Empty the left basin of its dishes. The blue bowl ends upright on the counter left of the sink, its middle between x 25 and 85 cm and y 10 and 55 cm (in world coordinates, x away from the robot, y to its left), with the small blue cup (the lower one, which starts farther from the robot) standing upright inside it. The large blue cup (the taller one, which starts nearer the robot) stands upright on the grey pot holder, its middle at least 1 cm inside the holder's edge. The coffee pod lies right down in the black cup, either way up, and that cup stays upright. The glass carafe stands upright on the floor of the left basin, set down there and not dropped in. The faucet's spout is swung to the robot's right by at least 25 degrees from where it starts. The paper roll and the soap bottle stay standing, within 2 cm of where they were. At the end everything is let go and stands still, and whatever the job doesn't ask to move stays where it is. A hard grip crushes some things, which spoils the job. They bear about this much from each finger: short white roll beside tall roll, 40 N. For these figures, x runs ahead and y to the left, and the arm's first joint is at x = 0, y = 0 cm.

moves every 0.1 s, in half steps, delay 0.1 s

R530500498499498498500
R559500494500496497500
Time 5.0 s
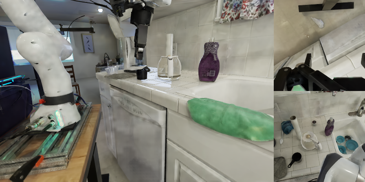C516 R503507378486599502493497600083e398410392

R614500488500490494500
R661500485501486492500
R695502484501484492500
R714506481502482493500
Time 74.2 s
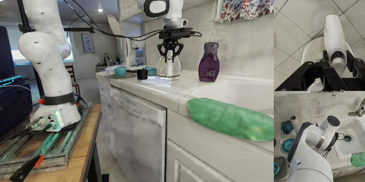C516 R549514446505594533401500516030e435411402

R506432500
R504408499
R500414497
R498430494
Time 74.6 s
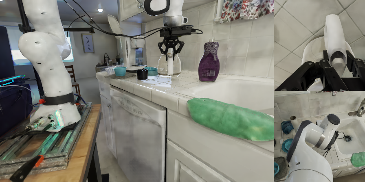C516 R550510447506594534401501515030e435411402

R493450492
R493464492
R493470492
R495470494
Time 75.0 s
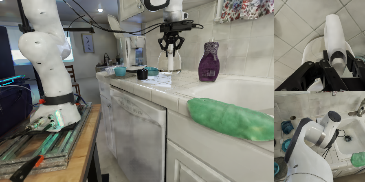C516 R550506447506594535401501514030e433411401

R496472493
R498478494
R499488496
hold
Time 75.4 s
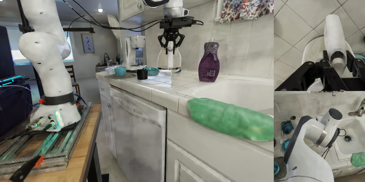C516 R549502447505594534401500515030e432411401

R500504500
R500506500
R501506502
R501506502
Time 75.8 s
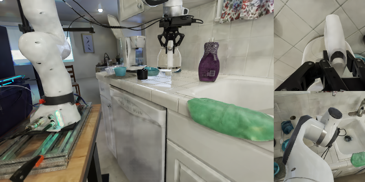C516 R549502447505594534401500516030e432410401

R501506502
R502506499
R502506499
R502504499
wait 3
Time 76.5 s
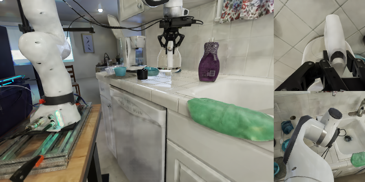C516 R549502447505594534401499516030e432411401

hold
R505496475500504500490
R506490449500506500490
R513482402500512500490
R515476365498516501490
R520468334498520501490
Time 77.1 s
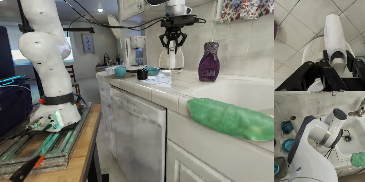C516 R551502439506594533402499521030e432410400

R526464319498520501490
R540464320500522500490
R552468328501524502490
R577478341502526499490
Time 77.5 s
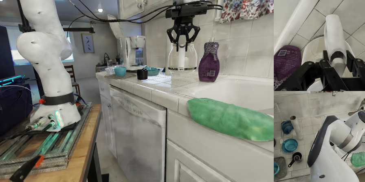C516 R556498411511595531406499535030e432411396

R601488351502528499490
R632508375502530499490
R655522395503534500490
R672550430504536499490
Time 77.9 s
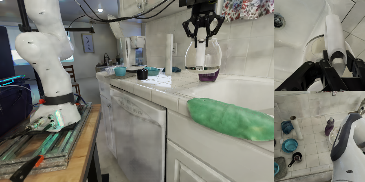C516 R568496388518594528413502550030e441413393

R683574455506538498490
R683602485506536498490
R677622503506534498490
R664636524506528498490
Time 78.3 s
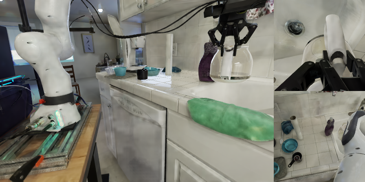C516 R590507380522595524423502564030e460424390

R654642541506526498490
R641644553506522498490
R632646558506522498490
R610644548506518495490
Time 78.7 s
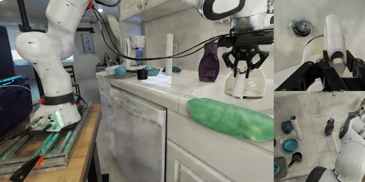C516 R608529385523595521431501573030e478440392

R590642536506514495490
R561624516506510495490
R541606502506508495490
R522576489508506493490
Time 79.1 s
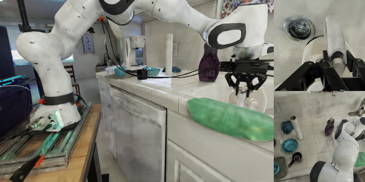C516 R618551391524595519435501576030e488456394

R510552484508506493490
R500534482509504495490
R493526480509502495490
R489522481509502495490
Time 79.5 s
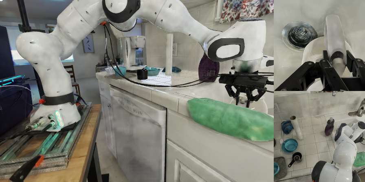C516 R618561390524595518437501578030e490462393

R486524483509500495490
R487518488507498496490
R488514492507498496490
R488514495506498498490
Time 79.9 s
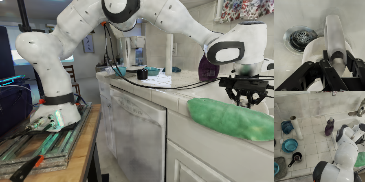C516 R618563387525595519438501578030e490462392

R485516495506498498490
R485516495506498498527
R486516496506498498527
R486516496506498498527
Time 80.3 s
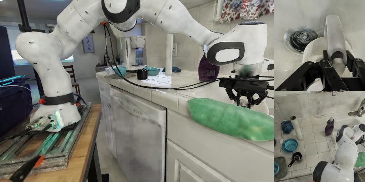C516 R618563387525595519438501578034e490462392

R485514497506498498519
R485514497506498498511
R485514497506498498500
R485512497
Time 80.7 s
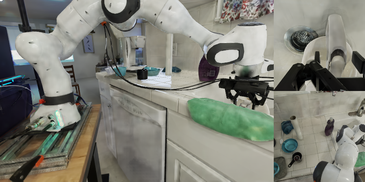C516 R618564387526594520438501578057e490462392

R487504498
R492498499
R497494503
R500496503
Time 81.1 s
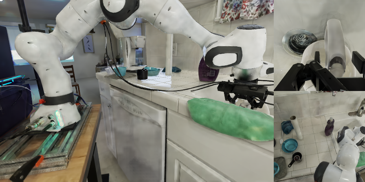C516 R616566386527594522437500578057e490461390

hold
hold
R502504499
R502504499
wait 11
R498468494
R491436489
R496390490502508493493
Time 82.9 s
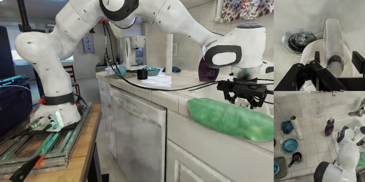C516 R616564386527594522437500578057e489459390

R500354494507514486493
R518332508515530471480
R534324518521542460486
R541324528526552451473
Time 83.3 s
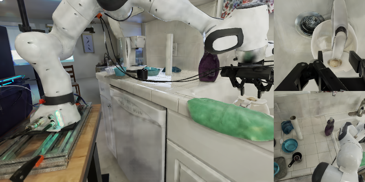C516 R622544385541589521444506583042e485451391

R541326536529554448482
R539334535529554448472
R534338534531552450480
R552366526526542459483
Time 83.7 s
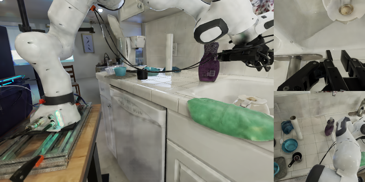C516 R633518388571569516471507595014e480442393

R574392521522534468491
R597432508516522481493
R622460503511514488500
R610484484506508492500
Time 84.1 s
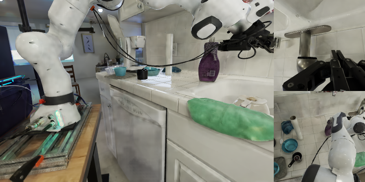C516 R641502391583555509488502599001e481443396

R593500473505506496500
R564504452503508497500
R543500439503510497500
R530494434503512497500
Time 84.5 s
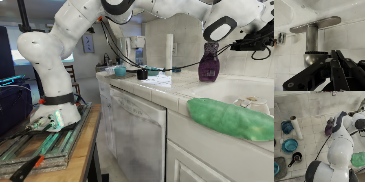C516 R652502385585553504494501600000e487454398

R523494429503514497500
R524494424503516497500
R526496420503518497500
R528498420502520496500
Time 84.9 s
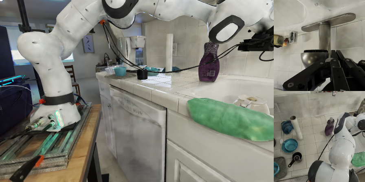C516 R654501375586551498502501600000e489459396

R531500423502518496500
R529502427500516497500
R528502428502514499500
R523504432503512500500
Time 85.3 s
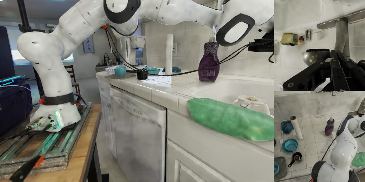C516 R656500362587549489512501599000e491465394

R520504435503510500500
R515504453503506500500
R511506470
R508506485
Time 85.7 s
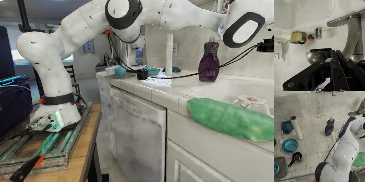C516 R658500354587547485517501599000e493471392

R506504492
R506504495
R505504493504500505500
R505504493
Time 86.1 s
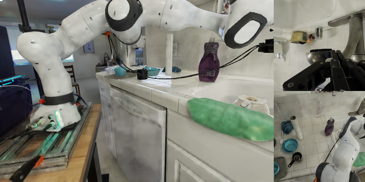C516 R658500354587547485517501599000e493473391

R502504493
R502504496
R502504499
hold
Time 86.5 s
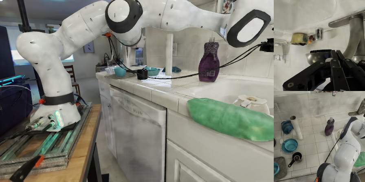C516 R659501353586548485517500599000e493474389

hold
hold
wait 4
R475498517
R470498521
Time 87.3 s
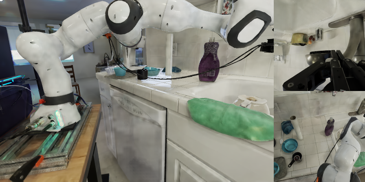C516 R659501353586548485517500599000e493474390

R441498538500500503500
R398496559499496511528
R357494576501494520528
R321496586503492531540
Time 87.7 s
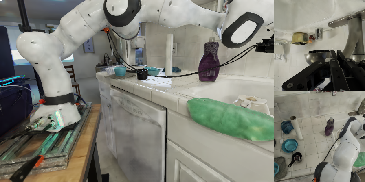C516 R655498355587547484518500598007e491465392

R283532585507490547540
R273586567507492554540
R272624549506494559540
R309634528504496550540
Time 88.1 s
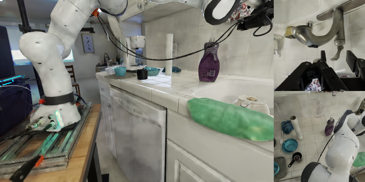C516 R642483367584552489513499599042e479442399

R356612514503498534537
R407562512502498517529
R442526513499498508520
R461506516498496504512
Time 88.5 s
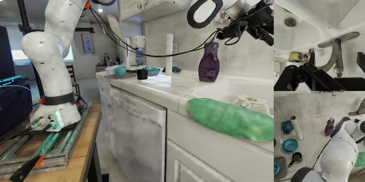C516 R625498368574566490513499599076e471432401

R469500516
R474500512
R478506506
R487510498
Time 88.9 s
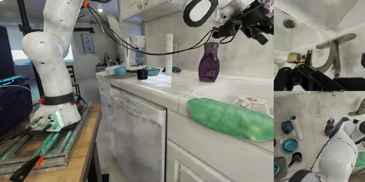C516 R622497370574567492512499599083e468429401

R495510494
R503506495
R506502498
R509500498
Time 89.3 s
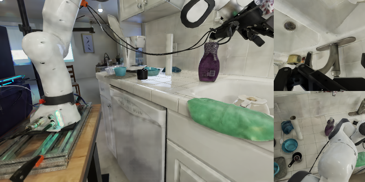C516 R620499370573568492511500599083e467428401

R507498499
R507500499
R507500499
R508500501
R508500501
R508500501
R507500499
R507500499
R506500500
R504500499
